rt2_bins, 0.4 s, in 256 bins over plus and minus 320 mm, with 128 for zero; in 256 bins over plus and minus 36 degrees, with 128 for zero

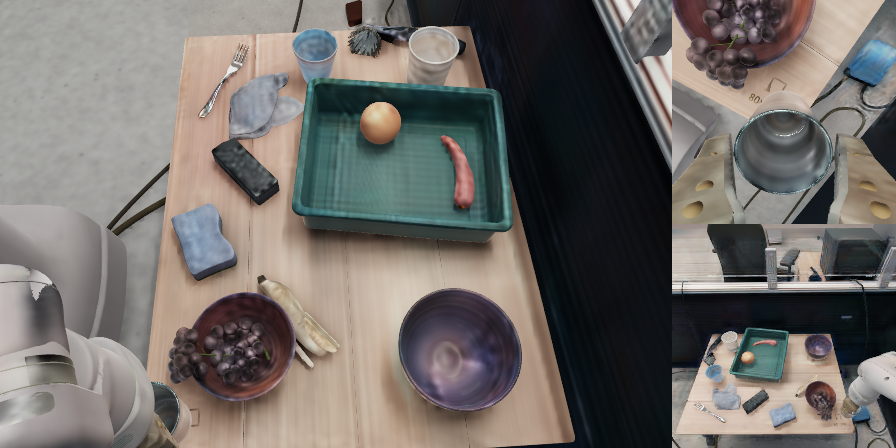R 396 -287 161, 0 0 -100, 52 -85 0, 74. Camera 591 -356 724, 3 45 -89, 100 -6 0

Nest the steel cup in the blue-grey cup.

0 128 128 137 128 129 128 199
